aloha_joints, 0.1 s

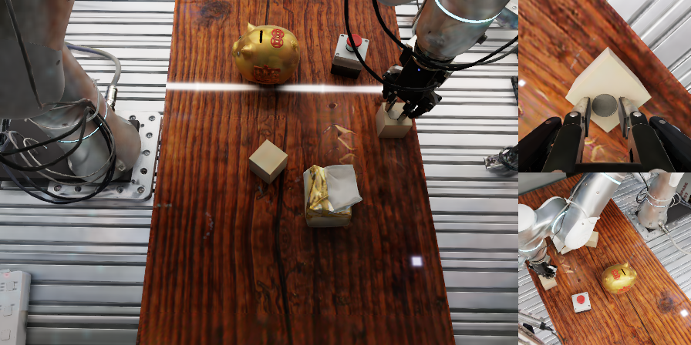R joints 21 -36 -5 99 4 45 -31, 647 81 73, 0 -1 -100, 71 -70 1, 24. Camera 354 -372 803, -1 38 -92, 100 2 0
[0.367, -0.632, -0.086, 1.729, 0.067, 0.779, -0.538, 0.26]

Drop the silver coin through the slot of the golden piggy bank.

[0.356, -0.604, -0.088, 1.764, 0.067, 0.786, -0.550, 0.26]
